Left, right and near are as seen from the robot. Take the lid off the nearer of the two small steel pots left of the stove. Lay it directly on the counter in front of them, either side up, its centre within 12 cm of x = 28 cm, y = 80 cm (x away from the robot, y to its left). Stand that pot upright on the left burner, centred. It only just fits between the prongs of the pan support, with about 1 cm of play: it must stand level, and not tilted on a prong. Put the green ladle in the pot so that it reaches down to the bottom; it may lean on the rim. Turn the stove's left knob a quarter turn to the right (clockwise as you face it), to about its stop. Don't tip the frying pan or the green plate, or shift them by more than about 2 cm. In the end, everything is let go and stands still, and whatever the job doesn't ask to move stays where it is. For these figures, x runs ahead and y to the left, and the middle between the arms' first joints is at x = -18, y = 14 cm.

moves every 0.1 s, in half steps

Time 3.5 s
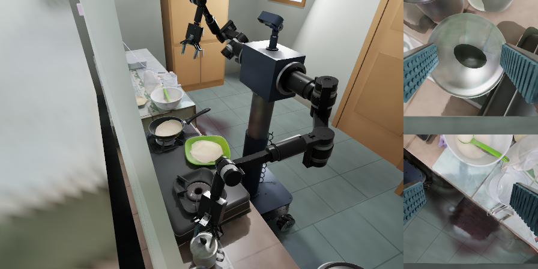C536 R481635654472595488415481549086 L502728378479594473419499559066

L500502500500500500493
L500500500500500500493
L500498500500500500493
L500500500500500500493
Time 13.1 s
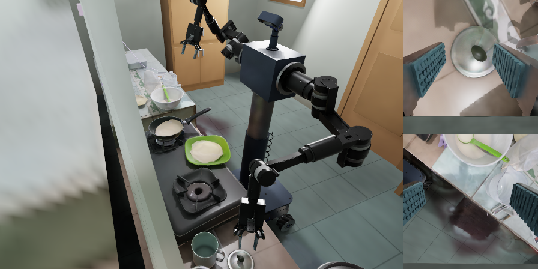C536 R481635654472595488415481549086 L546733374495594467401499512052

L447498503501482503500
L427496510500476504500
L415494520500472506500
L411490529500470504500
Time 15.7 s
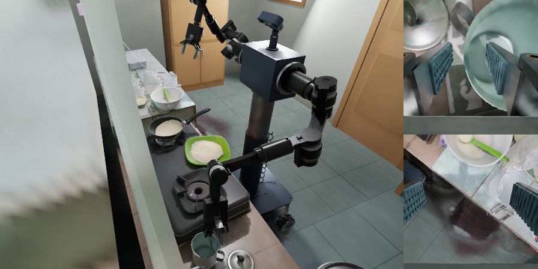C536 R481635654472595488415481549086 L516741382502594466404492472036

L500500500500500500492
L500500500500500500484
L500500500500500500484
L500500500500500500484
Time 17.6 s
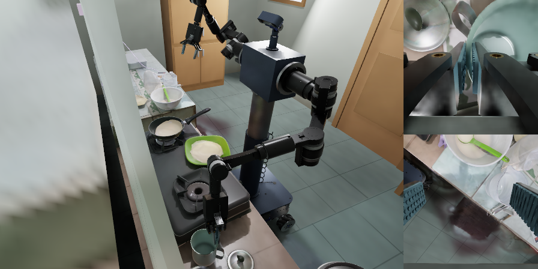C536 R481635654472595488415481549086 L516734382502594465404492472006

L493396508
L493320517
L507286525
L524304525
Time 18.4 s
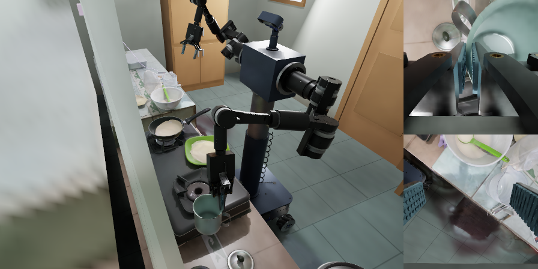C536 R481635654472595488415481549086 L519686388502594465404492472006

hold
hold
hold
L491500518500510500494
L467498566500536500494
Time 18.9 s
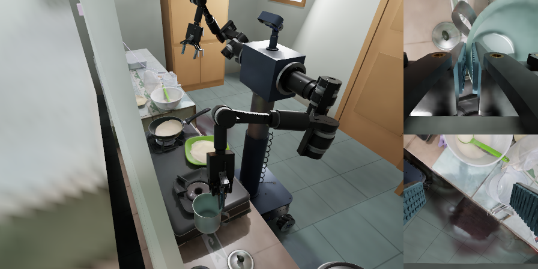C536 R481635654472595488415481549086 L519686389501594465403492475006

L447496621502562501494
L448498660501578503494
L465500673499580502494
L484502653500568500494
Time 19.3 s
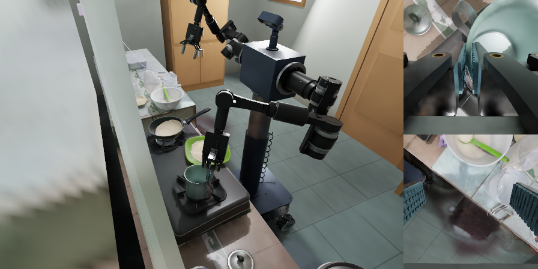C536 R481635654472595488415481549086 L508686426481594472407492536006

L496502600500542500494
L500502537500514500494
L500500506
hold
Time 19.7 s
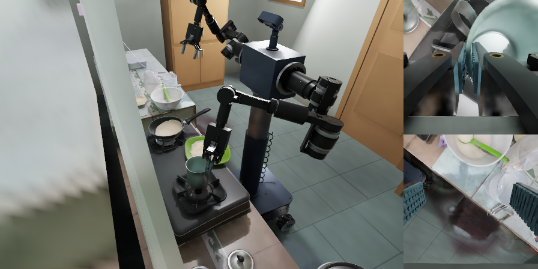C536 R481635654472595488415481549086 L508686434478594474412492547006

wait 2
L500512496
L500524494
L500528494
L500526494
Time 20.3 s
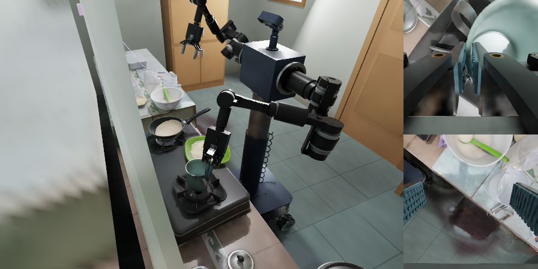C536 R481635654472595488415481549086 L508691433477594474412492547006

L500526494
L499528493
L499526493
L500520496
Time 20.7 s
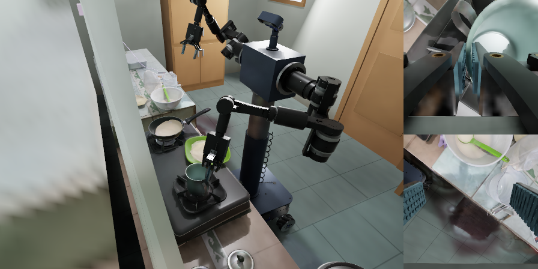C536 R481635654472595488415481549086 L508696432477594474412492547006

L501514498
L500514500
L500514500
L500508500500500500535
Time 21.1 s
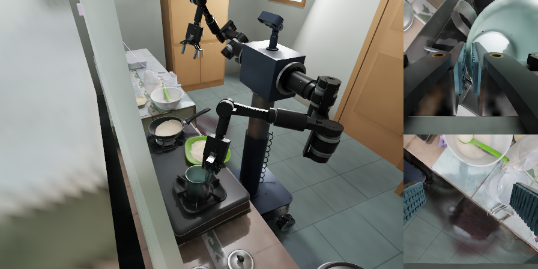C536 R481635654472595488415481549086 L508699432478594474412492547008

L500502500500500500535
L500500500500500500529
L500500500500500500510
hold
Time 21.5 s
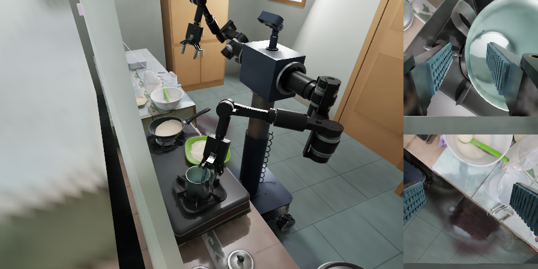C536 R481635654472595488415481549086 L508699432478594474412492547039

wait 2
L500488500
L500476500
L500472500
L500472500
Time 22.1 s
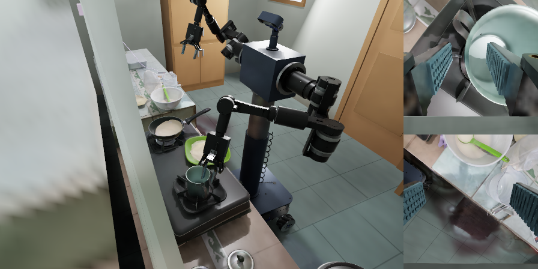C536 R481635654472595488415481549086 L508694431477594474412492547039

L500480500
L499480502
L500476500
L500472500
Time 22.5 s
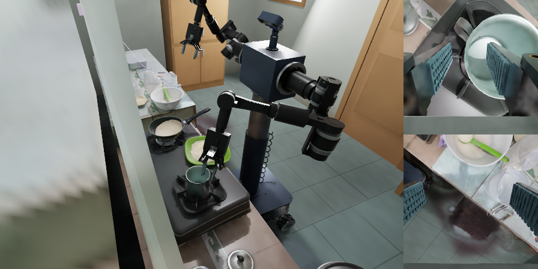C536 R481635654472595488415481549086 L508689431477594474412492547039

L500472500
L500480500
L500492500
hold
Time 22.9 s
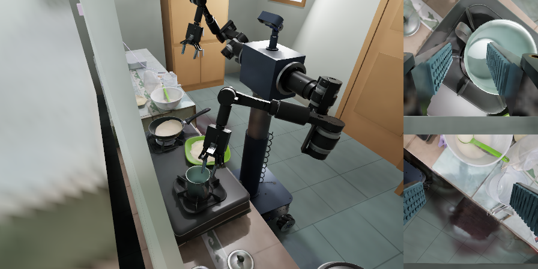C536 R481635654472595488415481549086 L508686431477594474412492547039

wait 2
L501500496501500503500
L506498485502496505500
L513496468505490509500
L518494455510486513500
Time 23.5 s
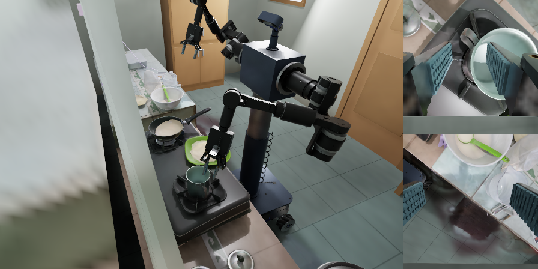C536 R481635654472595488415481549086 L509686428475594475411488544039

L524490445513484516500
L531488439514480519500
L537486435514476523500
L541482435516476526500
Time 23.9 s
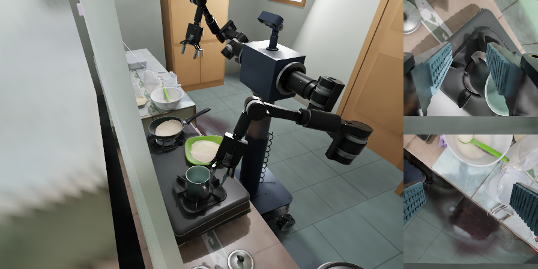C536 R481635654472595488415481549086 L515683416464591480409471529039

L544480438514476525500
L546480445514474525500
L544478449514474525500
L542478454510476523500
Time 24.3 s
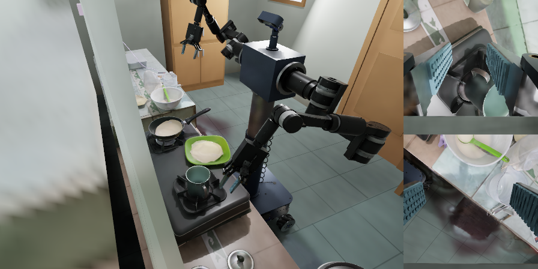C536 R481635654472595488415481549086 L524679404451585482413452509039

L538478464509480521500
L532480470508482518500
L522486477506486513500
L513492488501492507500
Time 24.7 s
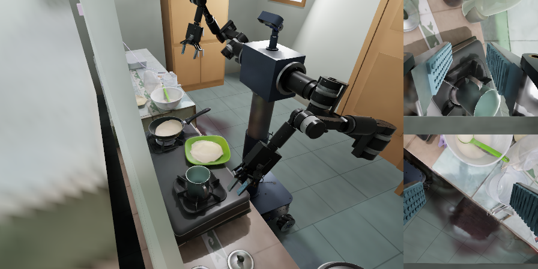C536 R481635654472595488415481549086 L531674398442579479420440494039

L506496496
hold
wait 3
R498500499
R493502497501494498500
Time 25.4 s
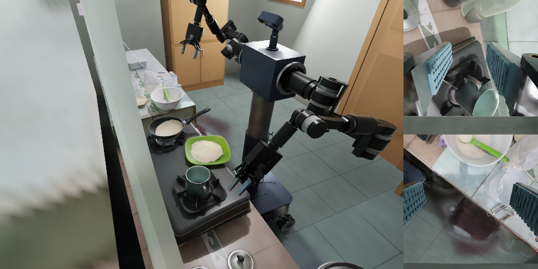C536 R480635654472595488414481548086 L531674398442579479421439494039

R483506493501486496500
R474510490500482494500
R467514487501478492500
R461518484502474490500
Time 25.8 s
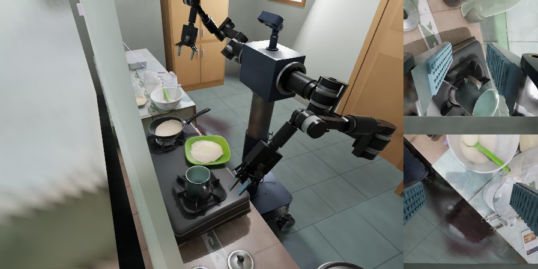C536 R475637653478596485408484536086 L531674398442579479421439494039

R455524482500470489500
R450532480498468488500
R446540478498468488500
R444548479497466490500
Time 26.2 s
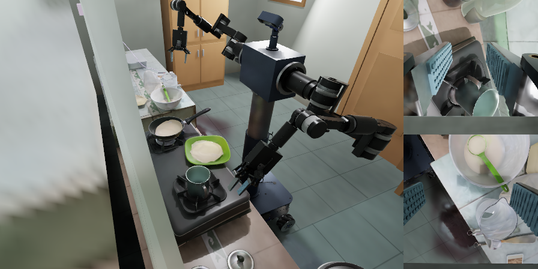C536 R464643649490598481401492512086 L531674398442579479421439494039

R441556481497466490500
R443562481497468492500
R447568483497470492500
R450572486497472492500
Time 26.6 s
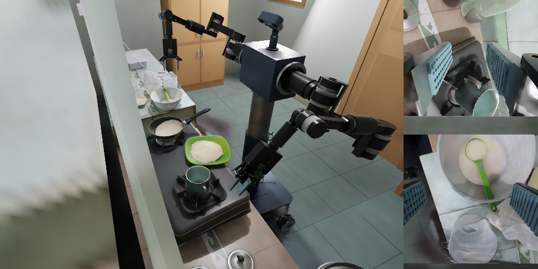C536 R452656645501597477401497486086 L531674398442579479421439494039

R455574488498474495500
R461574491497476497500
R465570495497478497500
R474562496497482497500
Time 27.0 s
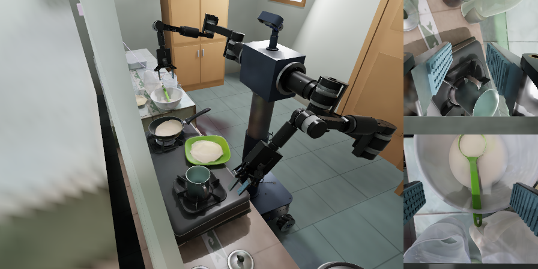C536 R442673643509596475406499465086 L531674398442579479421439494039

R482552497497486497500
R487540499499490497500
R492524499
R496508499
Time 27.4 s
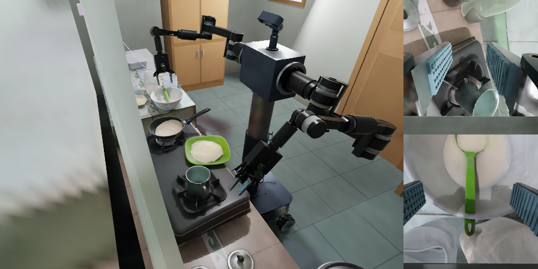C536 R440680643512596475409500459086 L531674398442579479421439494039

hold
hold
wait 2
R500508500499500502492
R499516502499500502492
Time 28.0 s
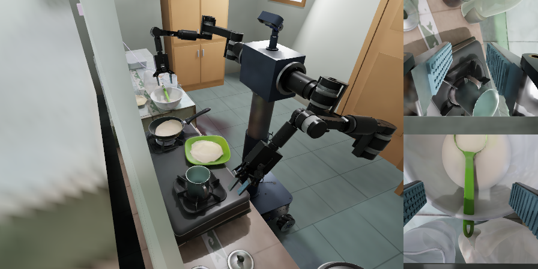C536 R439681643511596475409500459081 L531674398442579479421439494039

R499524502500500500484
R498526499500500500484
R500518500500500500484
R500518500500500500484
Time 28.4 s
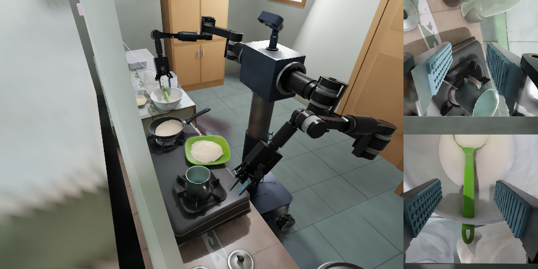C536 R439686643511596475409500459056 L531674398442579479421439494039

R501524498500500500484
R501528498500500500484
R501528498500500500491
R501528496
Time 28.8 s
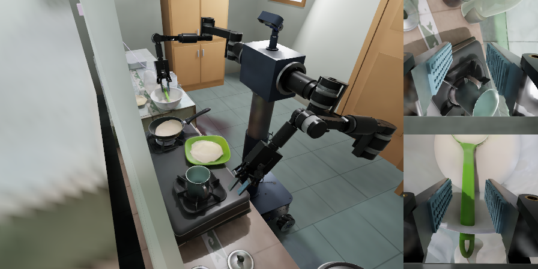C536 R439691642511596475409499459037 L531674398442579479421439494039

R503528497
R503528499
R501526498
R501514498500500500492
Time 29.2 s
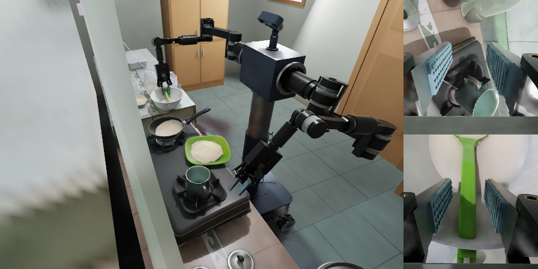C536 R439696641511596475409499459036 L531674398442579479421439494039

R500504500500500500492
R500500500500500500484
R500500500500500500484
R500500500500500500485
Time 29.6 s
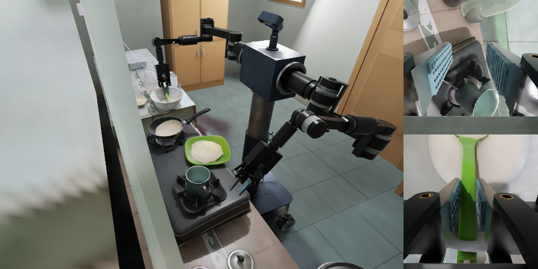C536 R440697641511596475409499459016 L531674398442579479421439494039

R500500500500500500489
R500500500500500500493
R500500500500500500494
R500488500498500499494
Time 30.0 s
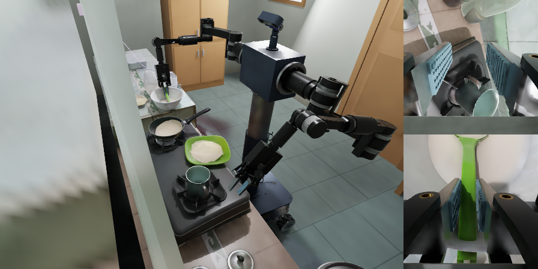C536 R440697641511596474409500459015 L531674398442579479421439494039

R500476500
R500472500
R501472498
R501472498498500499490
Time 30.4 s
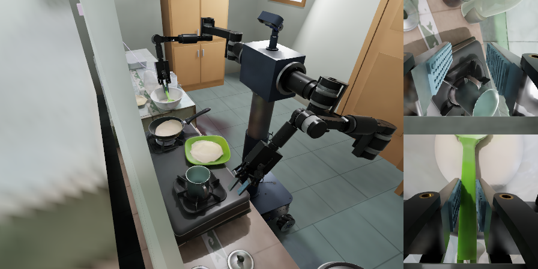C536 R440691642512596474409500459015 L531674398442579479421439494039

R500472500
R500472500496500499490
R501480498
R501480496494500500490
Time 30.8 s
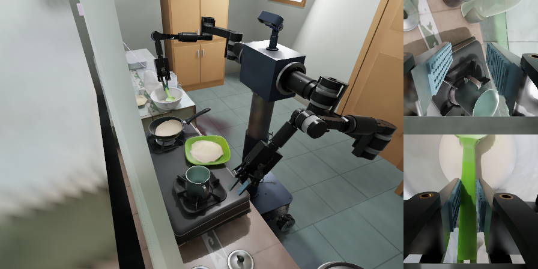C536 R440686641512595471409499459015 L531674398442579479421439494039

R500474496489500500490
R501472498487500499490
R501472498488500497490
R501472496488500497490
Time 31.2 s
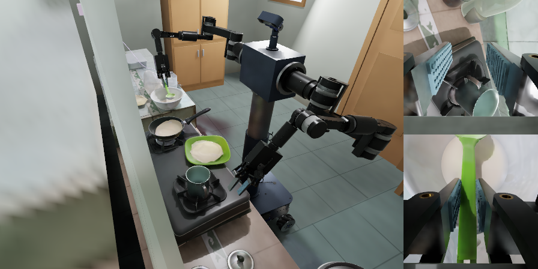C536 R440680641513592463409497459015 L531674398442579479421439494039

R501478496490500498490
R501478496490498498490
R501474498487498499490
R501472496486500498490
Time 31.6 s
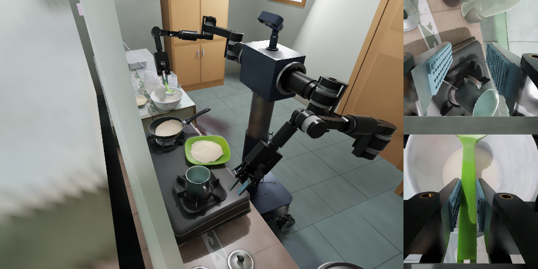C536 R441675640515588455409494458015 L531674398442579479421439494039

R501472496486500497490
R501472496486500497490
R501472496486500498490
R501472496486500498490
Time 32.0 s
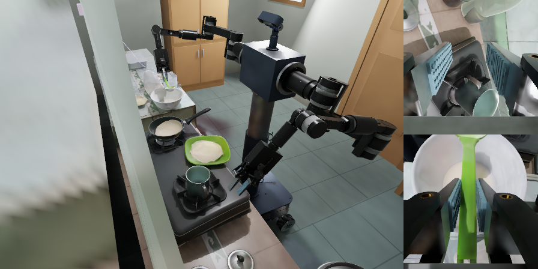C536 R441669639517582446409491459015 L531674398442579479421439494039

R501472496486500497490
R501472496488500497490
R501472496487500499490
R501484498492498499490
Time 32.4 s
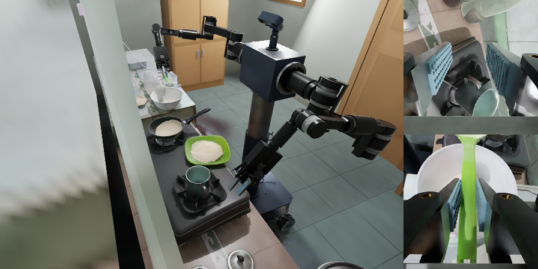C536 R441664638518577439409489460015 L531674398442579479421439494039

hold
hold
hold
hold
R500498483504498501490
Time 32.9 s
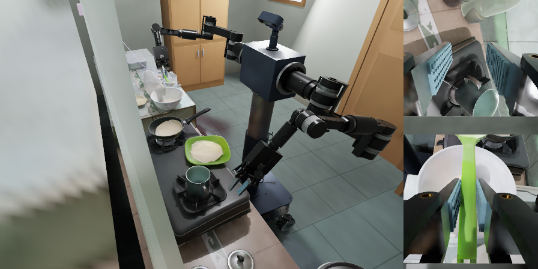C536 R441663638518577439409489459015 L531674398442579479421439494039

R501492438511490509490
R505480381522480520490
R514466335532472532490
R526452308537466547490
